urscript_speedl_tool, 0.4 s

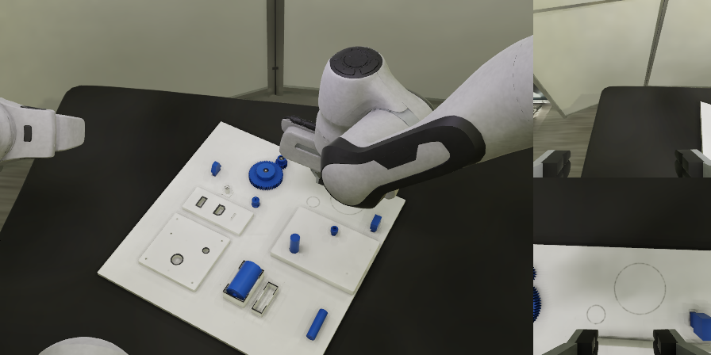R 116 880 668, 0 100 4, 89 2 -45, 39. L -359 746 678, 7 71 70, 100 0 -9, 76. Camera 955, 0 79 61, 100 0 0

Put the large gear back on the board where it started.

speedl(in_tool([0.005, -0.116, 0.002, -0.01, 0.00, 0.02]), a=5) # right
rq_move(101) # right
speedl(in_tool([0.000, 0.000, 0.000, 0.00, 0.00, 0.00]), a=5) # left
rq_move(0) # left
